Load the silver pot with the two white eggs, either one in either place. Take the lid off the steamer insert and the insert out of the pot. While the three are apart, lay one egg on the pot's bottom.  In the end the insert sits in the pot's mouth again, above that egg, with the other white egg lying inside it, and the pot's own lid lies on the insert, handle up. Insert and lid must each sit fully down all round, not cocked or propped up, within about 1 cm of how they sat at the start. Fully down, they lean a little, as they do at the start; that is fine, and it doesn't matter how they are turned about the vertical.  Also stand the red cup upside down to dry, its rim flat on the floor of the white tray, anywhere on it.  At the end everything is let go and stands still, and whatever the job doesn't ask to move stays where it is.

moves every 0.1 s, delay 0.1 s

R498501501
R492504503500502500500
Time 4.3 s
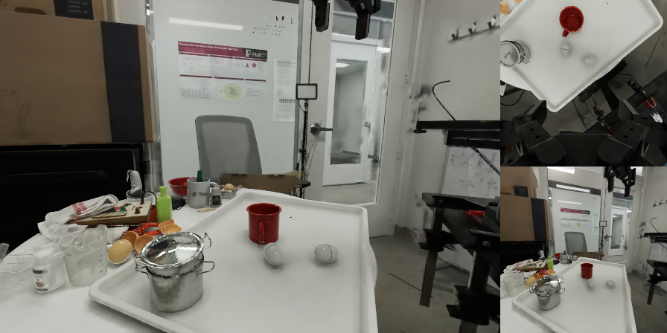C510 R539464366500600501589499545085

R483508507500505500500
R473513509501508499500
R464519511501510499500
R456526510501512499500
R449532509501514500500
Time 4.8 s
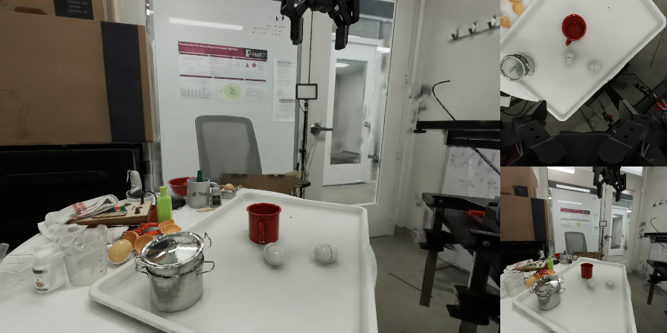C510 R526470370501600503594499534085

R444538506501516500500
R440545501502516500500
R438552496502517499500
R438557489502517499500
R440562483502518500500
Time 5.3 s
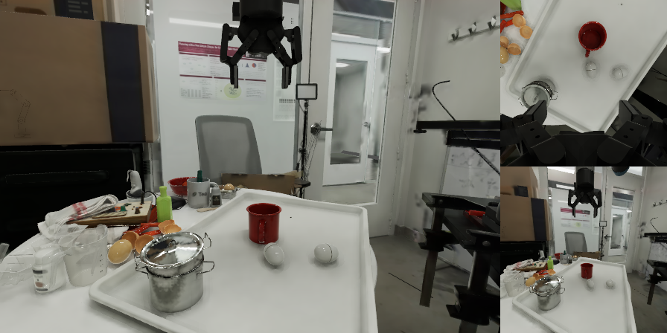C510 R502488370501600505599498511085

R443565477502518501500
R448567473502517501500
R454567470502516501500
R462565468502515501500
R469560468502513501500
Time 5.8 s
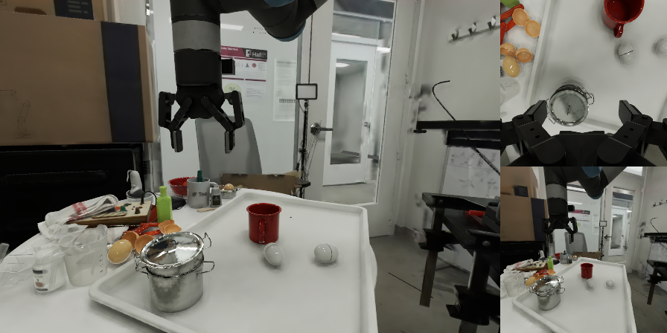C510 R476521357501600508598501481085

R476554470501511500500
R482545474501509500500
R488535480501507500500
R493522487501505500500
R498511494
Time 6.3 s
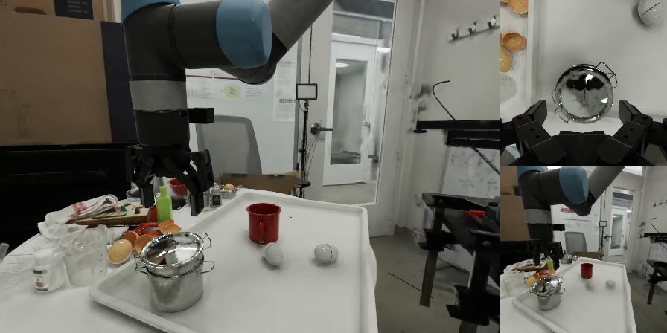C510 R468539347501599510595502468085

R500504498
R501502499
R501502499
R502502499
R502502499
R501501499
R501501500
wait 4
R500506499500501500460
R501511499500502500460
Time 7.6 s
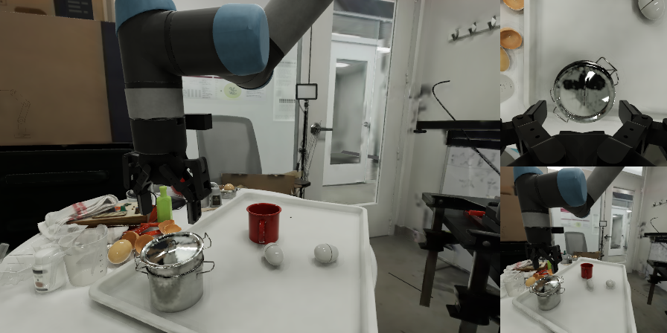C510 R468540346501599510594502467082

R501515499500503500460
R501515499500504500460
R500515499500503500475
R500515499500501500486
R500512499
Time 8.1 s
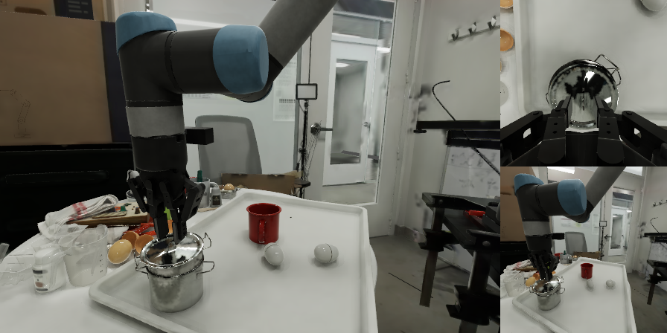C510 R468547346502599510593502463026

R500509499
R500504499500500500474
R500501499500500500474
R501499499500500500476
R501499499500500500492
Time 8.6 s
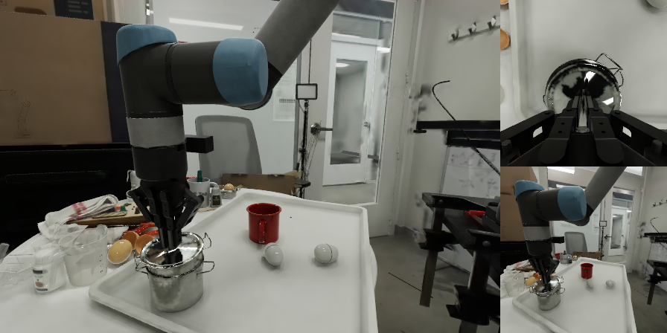C510 R468549346502599510593502463003

R500498500
R500497500
R500489500
R500480500
R501468509496499501497
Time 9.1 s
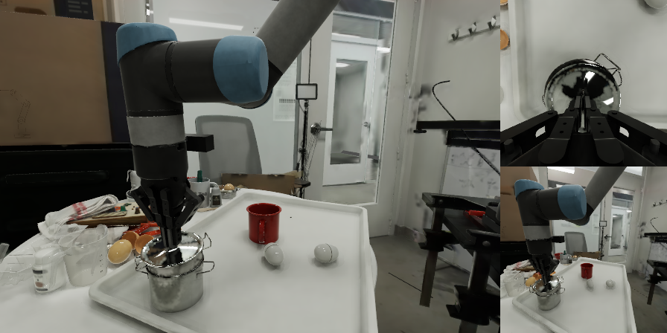C510 R468547346503599510593501463003

R502462519493497502497
R504459537494498502497
R506460547
R507461554
R508461553
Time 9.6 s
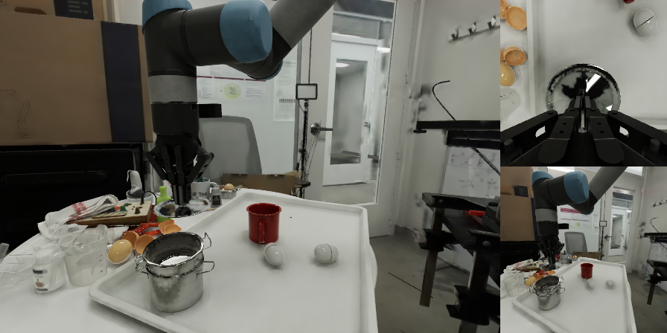C510 R471531361502600504594500465003

R504474534
R501486515
R498495501
R499496501
R499496501
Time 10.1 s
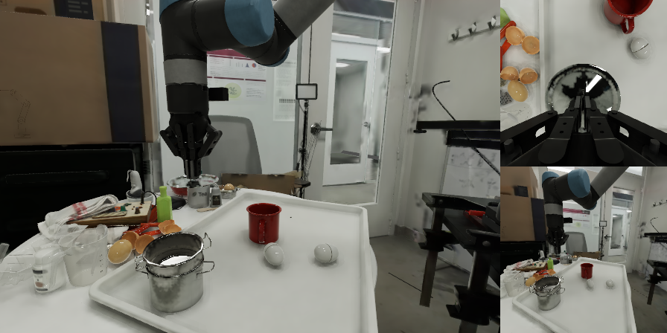C510 R472525370501600504594500465003

R499497501
R499498501
hold
hold
R499510505
R499537517499499500497
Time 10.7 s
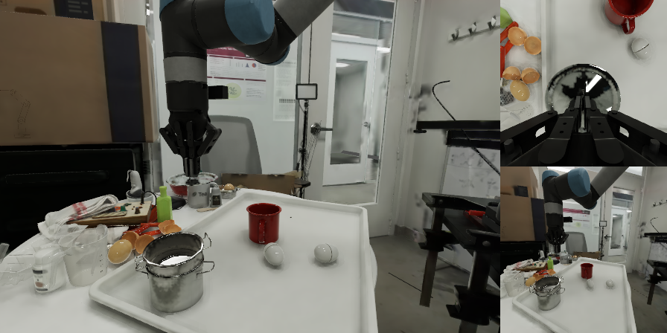C510 R471525370501600504594501465003

R500570530498499500497
R506591537497499500497
R511589533497499500497
R512565522
R507533509
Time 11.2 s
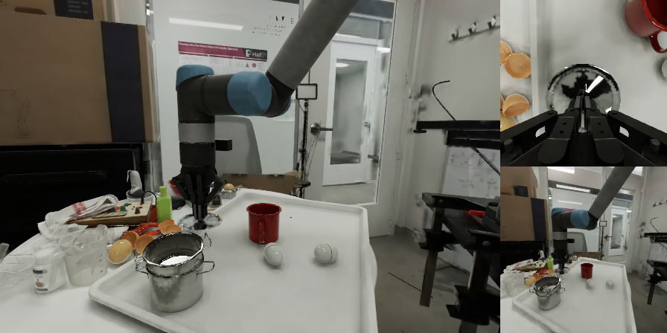C510 R473557384500600501594501466003

R504511501
R502504498
R502504498
R501503499
R502504499
R501503499
R501502499
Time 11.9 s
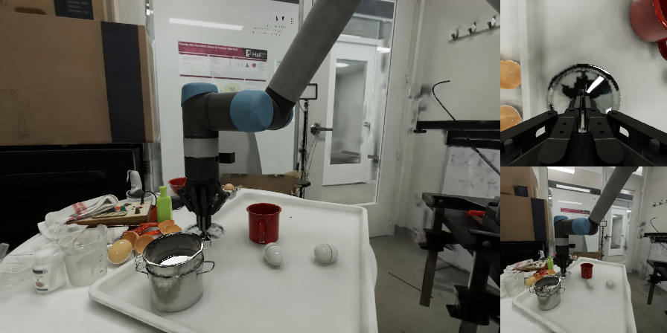C510 R474560384500600500594500466003

hold
hold
R500506500
R500511500
R500514500
R500514500
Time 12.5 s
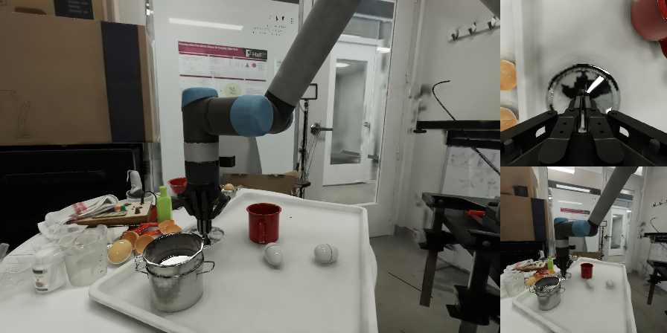C510 R474563384500600500594500466003

R500514500
R500514500
R500514500
R499514500
R499511500
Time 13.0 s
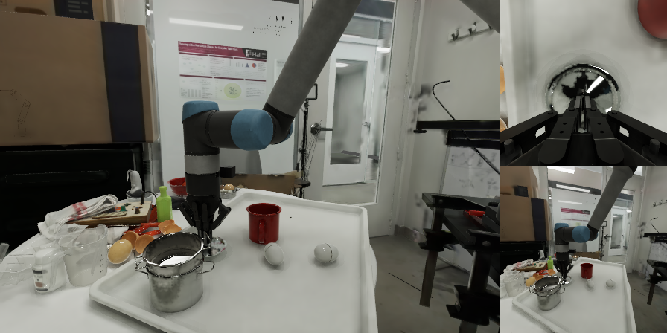C510 R474569384501600500594500466003

R499508501
R499503500
R499502500
R499500501500500501523
R499499501500500501523
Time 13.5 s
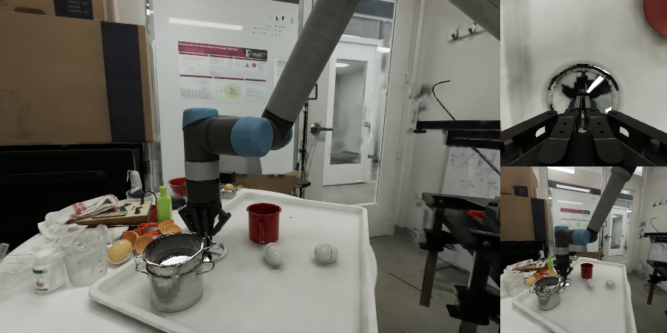C510 R474572384500600500594500466003

R499499500500500500523
R500499500500500500509
R499487500
R500475500
R499460501
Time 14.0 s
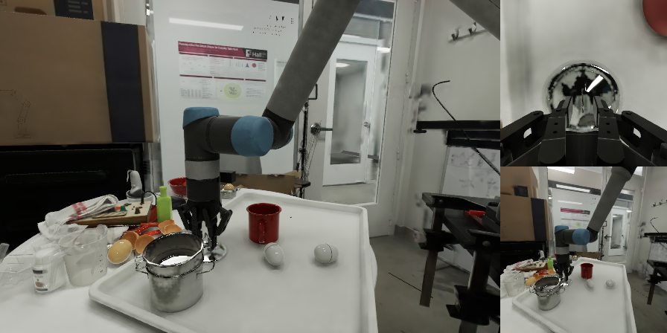C510 R474568384500600500594500466026

R500453501
R500453491505504505500
R500457482511509510500
R502462464510508509500
R503462455506504505500
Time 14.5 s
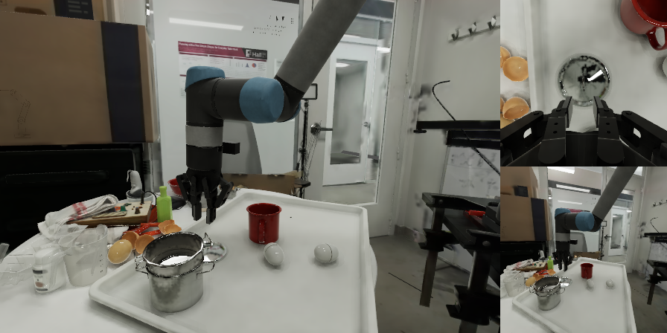C510 R474551380493599507592509461026

R502475467
R501488486
hold
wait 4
R499500482502501501500
R501502444505504503500
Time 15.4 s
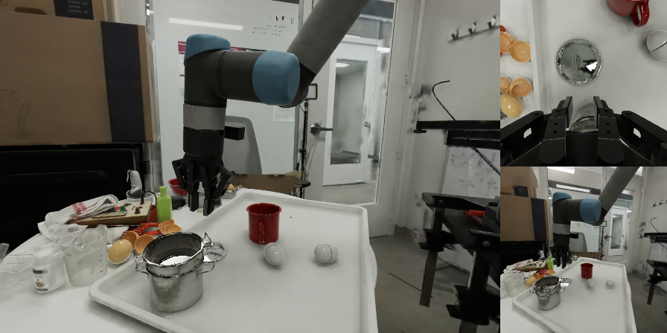C510 R475544369491599511590513459026

R505502412507506506500
R509501419506505506500
R506500457503502504500
R502500488
hold
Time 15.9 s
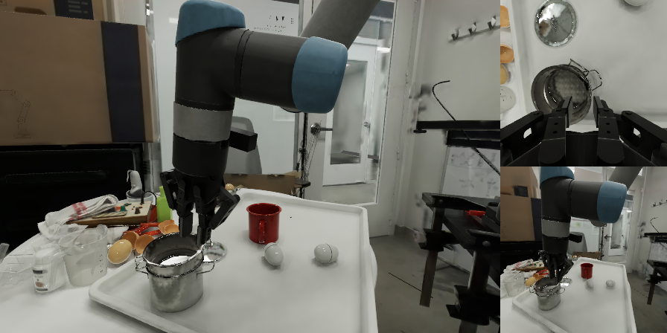C510 R478544343485597519587522456026

hold
hold
R500505500
R500510500
R500514500
R500516500
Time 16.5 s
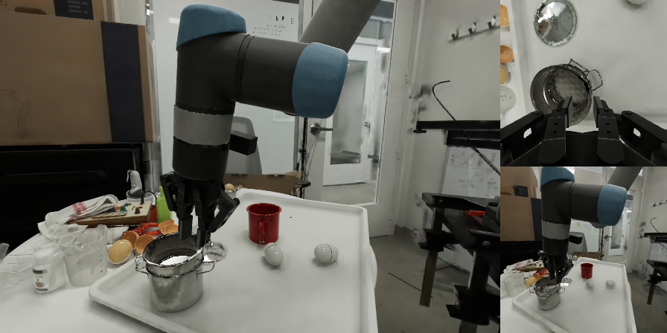C510 R478547343485597519587523456026

R501516500
R501517500
R501517500
R501517500
R501514500
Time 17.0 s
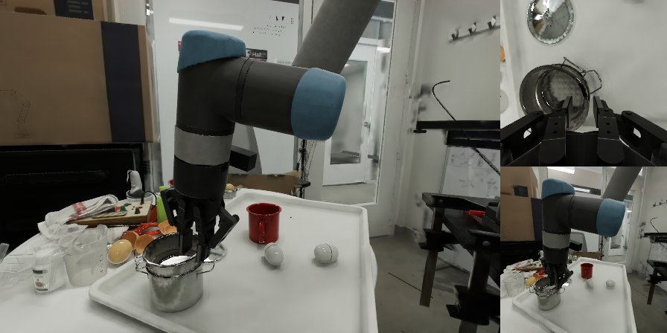C510 R478552343484597519587523456026

R501511500
R501507500500500500474
R501504500500500500474
R501502500500500500476
R501502500500500500490
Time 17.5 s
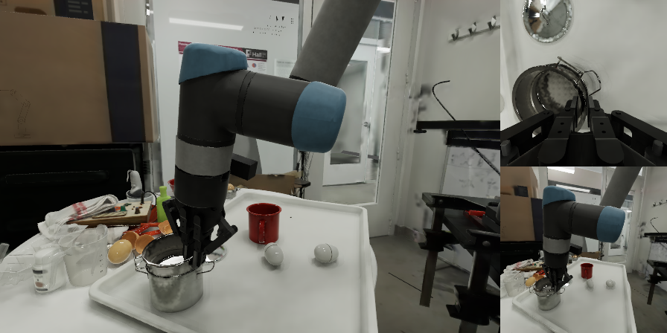C510 R478555343484597519587523456010

R501501500500500500490
R501500500499500499490
R501490500
R501480500
R500471500
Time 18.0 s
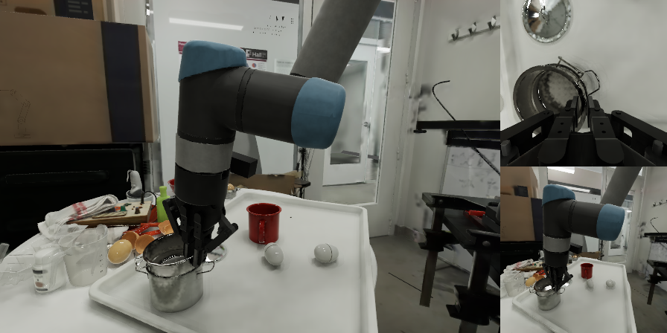C510 R478552343485597518587522455009

R499470500
R509467499497500501491
R519464498494500502491
R516475499495500502491
R505488500
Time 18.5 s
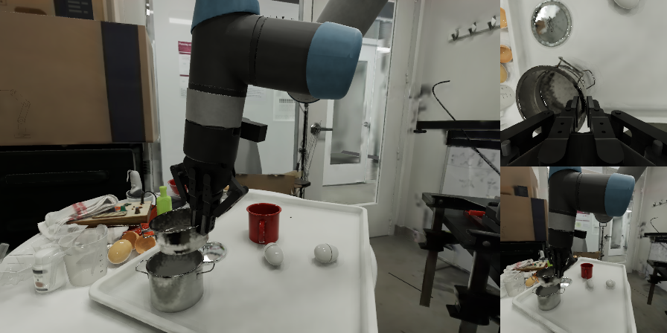C510 R483538342483598513586521454009

hold
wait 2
R506503501
R524513501500500502491
R548523500500500503491
R566526497500500505491
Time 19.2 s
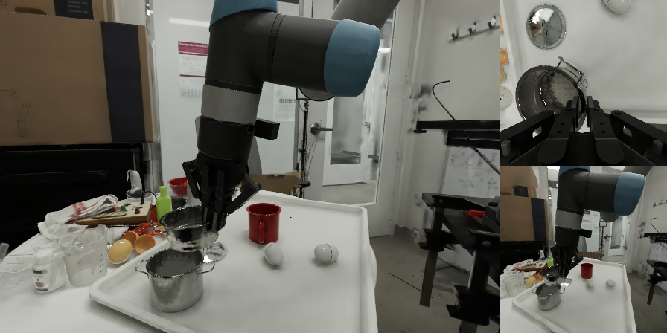C510 R491542342482597513586522454009

R572521494500500505491
R565513492500500504491
R545506493501500503491
R520502497
R505500500
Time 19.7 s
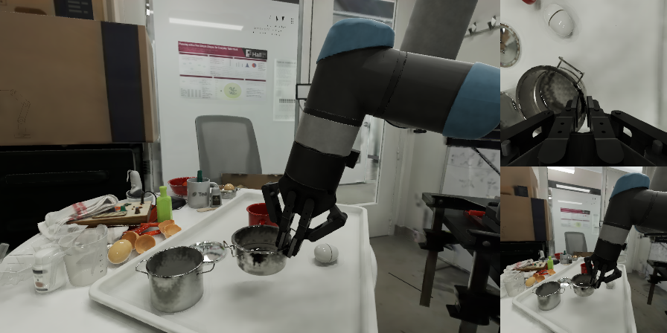C510 R516548340476596514585528455009

hold
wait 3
R500506500
R500511500
R500516500
R500516500
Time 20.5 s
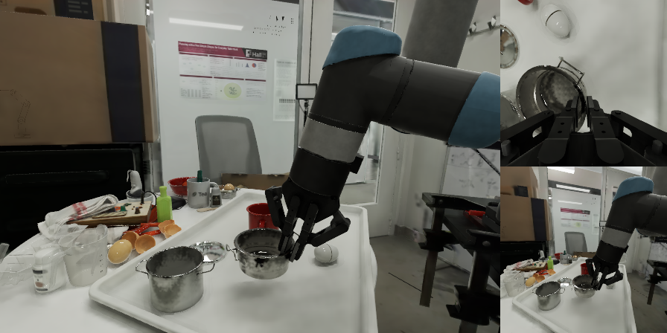C510 R516551340476596514585528455009

R501516500
R501516500
R500516500
R500517499
R500516500
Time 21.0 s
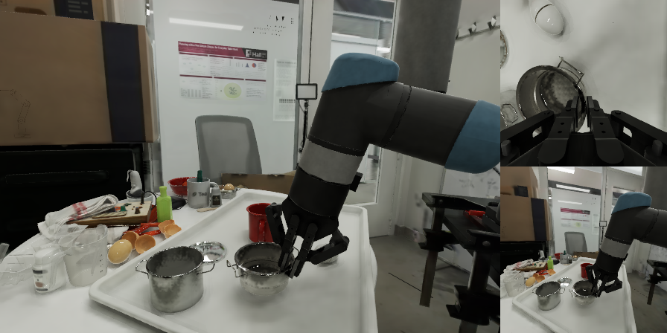C510 R516558340476596514585528455009

R500516500
R500516500
R500516499
R500513499
R500509499
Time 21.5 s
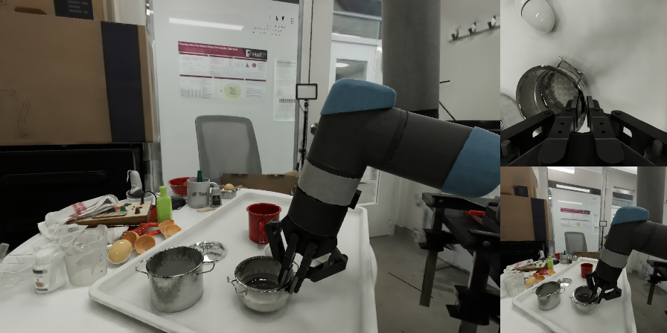C510 R516565340476596514585528455009

R500505500
R500503500
R499501500499500500517
R499501499499500500517
R499500499500500500517
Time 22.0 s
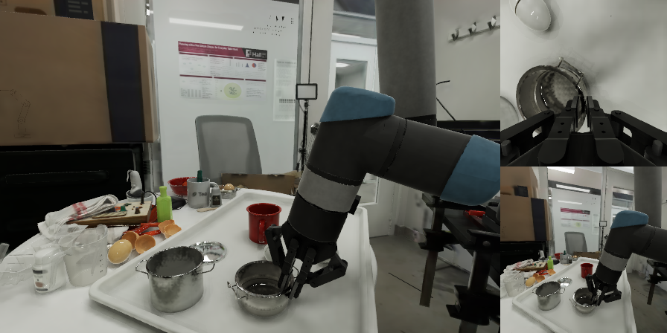C510 R516566340476596513585527454020

R500500500500500500506
R500491500
R500482500
R500475500
R500475500
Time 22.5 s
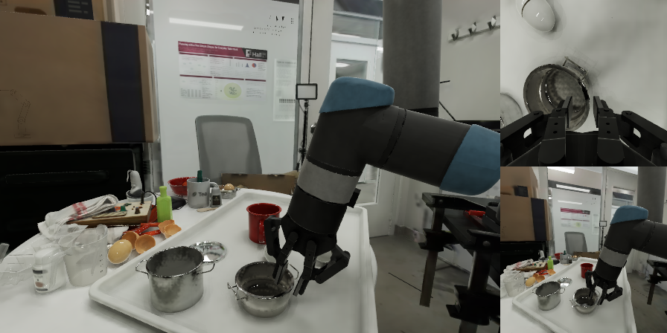C510 R516562340476596513585527454026

R507471507498508498530
R513466515496516496530
R511475513496514497528
R505489506498506499515
hold
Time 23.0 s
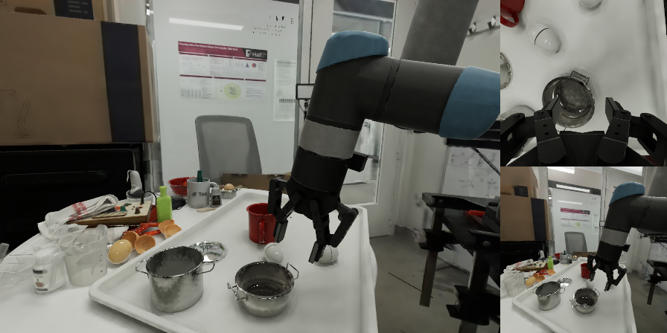C510 R519551344481597512578522442055

hold
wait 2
R503502505500503499500
R510506520498509497500
R521513539496517495500
R532518553493524494500
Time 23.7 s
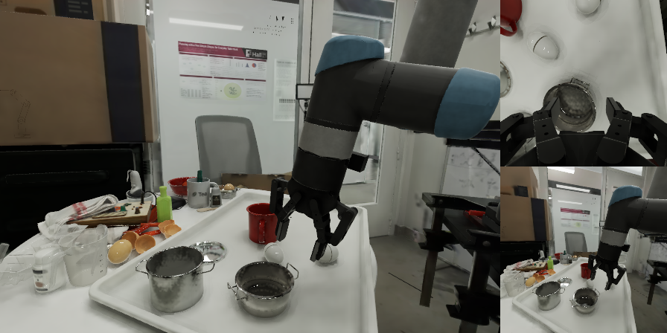C510 R522552351485598512573519434056

R542521557492529493500
R547520553490530493500
R546518545491528494500
R539515533492523495500
R526510520495516497500
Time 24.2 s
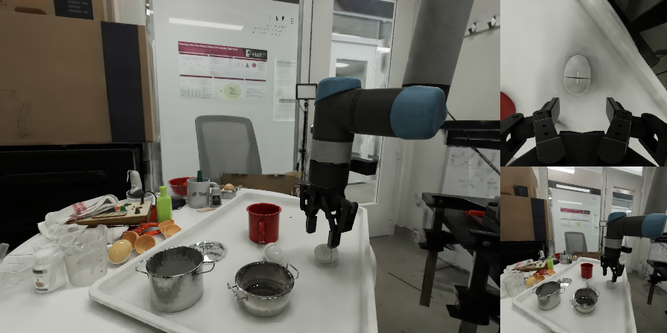C510 R540561374498600503539503408056

R512505508497507498500
R503502501
hold
hold
hold
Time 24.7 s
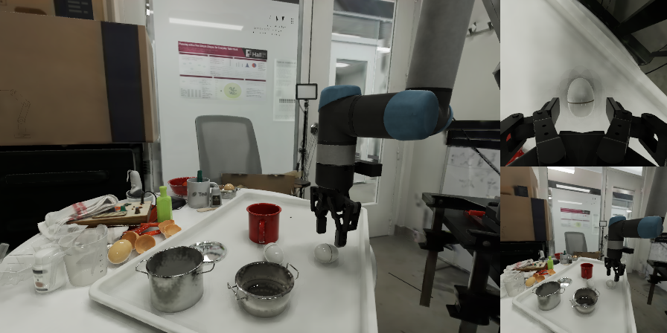C510 R543562376500600500533500406056

hold
R498505500
R496510501500498500500
R496514502500497500500
R497514502500496500500
R498514501
R498515500
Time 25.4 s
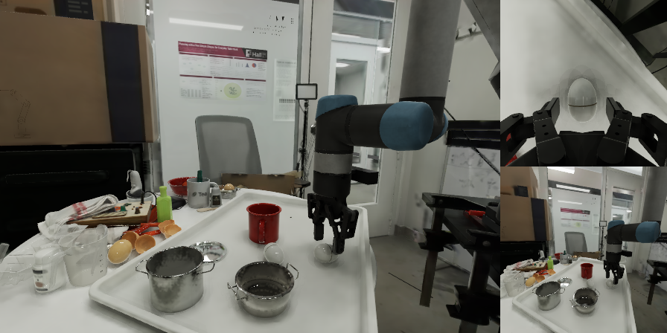C510 R542567377500600500536500407056

R499512500
R499508500
R499503501500500501460
R499501501500500501460
R499499501500500500460
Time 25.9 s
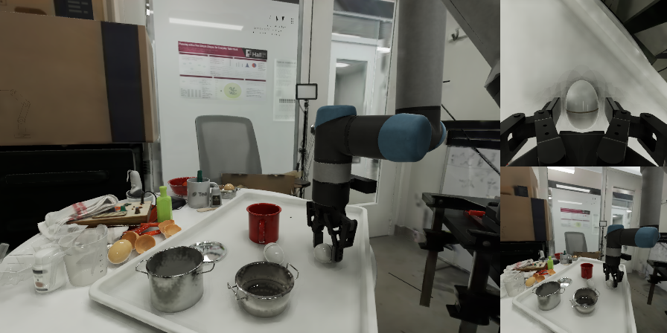C510 R542571376500600500536500407045

R500499500500500500463
R500498500500500500464
R500498500500500500464
R500488500500500500464
R499479501
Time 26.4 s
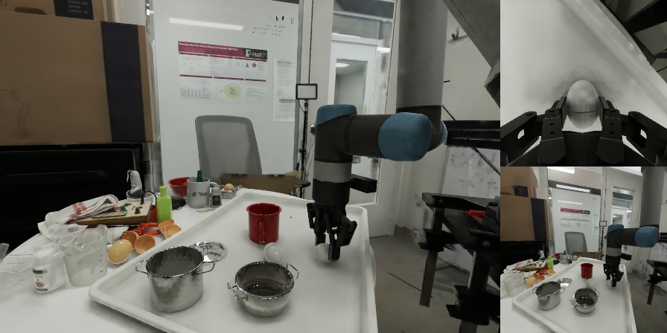C510 R542570376500600499536499407036

R489468498501491500490
R480465494501483500490
R465462488501477500490
R456463486500477500490
R467476490500485500490
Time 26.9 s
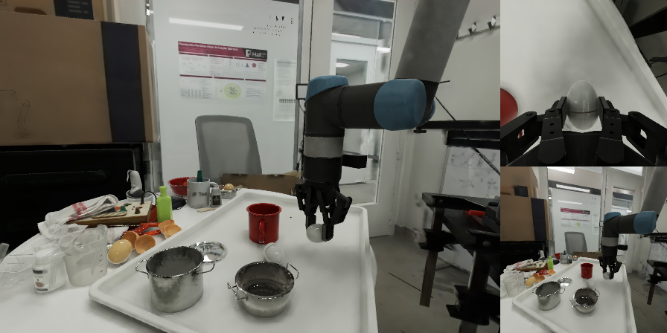C510 R534556373500600500554500416036

R486489496500493501490
hold
hold
hold
hold
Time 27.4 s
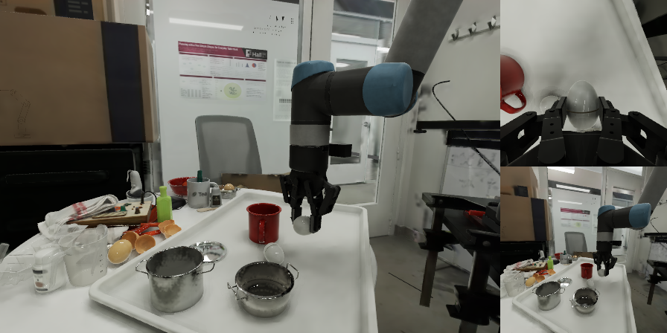C510 R528552371500600500562500422036

hold
R493499501
R475499501500497500490
R449498499500493500490
R425498492500489499490
R410497482500487499490
R403497469500486499490
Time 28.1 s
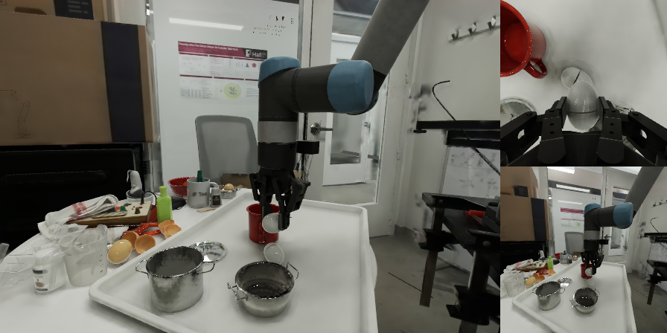C510 R504550369500600500571500430036

R406497458500486500490
R416498452500487500490
R435499455500490500490
R459501468500494499490
R483502484
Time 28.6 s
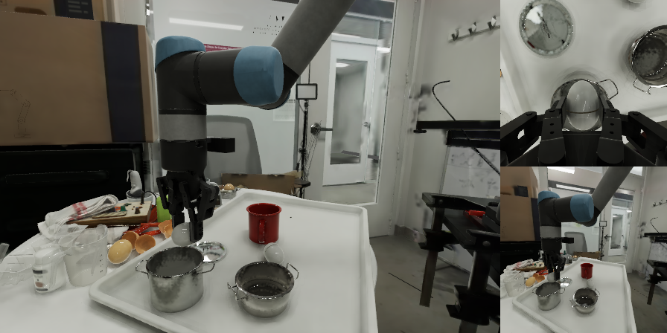C510 R469548350499600500582501443036

R497503496
R501503499
R501503499
R501503499
R501502499
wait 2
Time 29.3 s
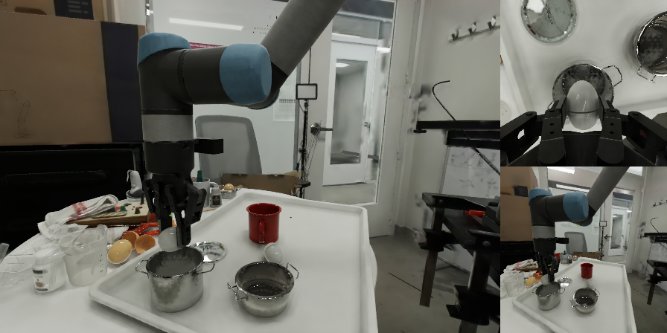C510 R468549349500600500583500444036

hold
R500506500
R500511500
R500514500
R500514499
R500514499
R500514499
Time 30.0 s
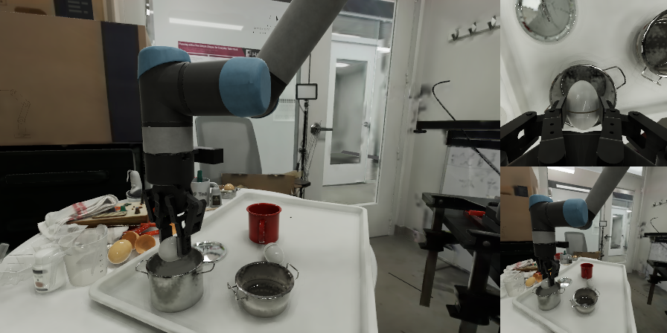C510 R468554348500600500583500444036

R501514500
R501514500
R501514500
R500514500
R500511500
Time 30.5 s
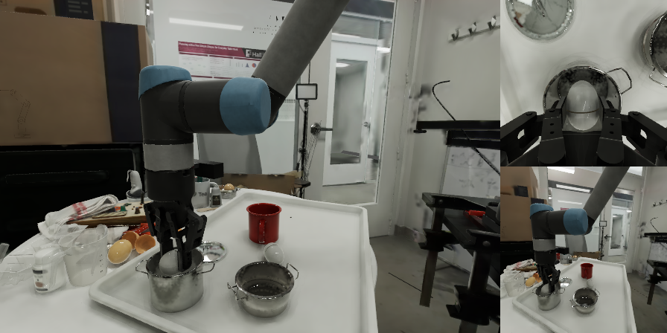C510 R468561348500600500583500444036

R500508500
R500504501
R500502501
R500500501500500500514
R500500500500500500505
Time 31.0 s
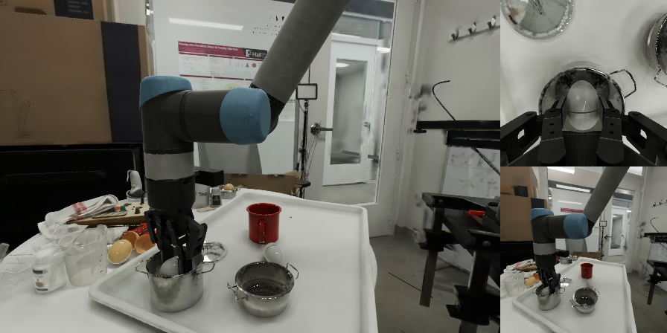C510 R468563348500600500583500444036

R500500500500500500505
hold
R500491501500500500484
R500483501500500500484
R499476501500500500486
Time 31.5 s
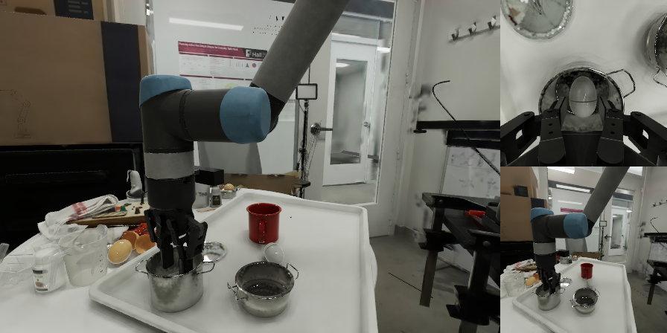C510 R469561348501600500583500444026

R499475500
R509469501496503496500
R519463502492505491500
R516472503494505493500
R505486502498502497500
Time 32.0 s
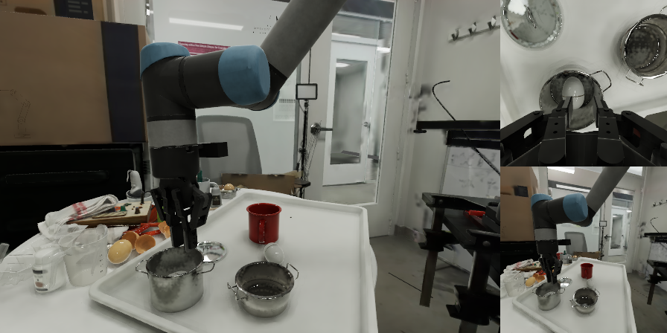C510 R474548349509599493580488441025

R498497501
R498497500
R499498500
R499498500
R499498500
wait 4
R514508503499501499500
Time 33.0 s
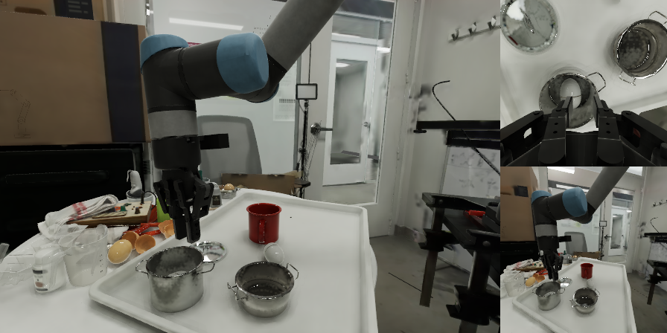C510 R474548349509599494579489440025

R548525508497502497500
R578539509496503495500
R574534506496503496500
R539517502498502498500
R510504501
